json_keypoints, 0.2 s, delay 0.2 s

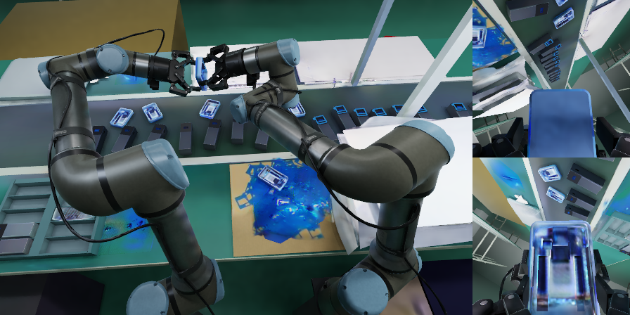R 652 130 459, 28 87 -41, -89 8 -45, 74. L 666 133 429, 9 -93 -37, 89 -8 44, 88. Camera -102 40 1047, 57 -1 -82, -5 -100 -2
{"right": {"points": [618.3, 25.7, 508.7, 694.0, 126.1, 480.5, 610.2, 133.3, 438.3]}, "left": {"points": [655.0, 243.8, 472.7, 714.4, 128.2, 452.6, 618.3, 137.2, 405.1]}}

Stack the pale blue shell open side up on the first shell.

{"right": {"points": [618.4, 25.6, 508.7, 676.1, 127.6, 471.4, 628.2, 131.8, 447.4]}, "left": {"points": [659.2, 279.1, 472.7, 718.7, 163.6, 452.5, 622.5, 172.4, 405.0]}}
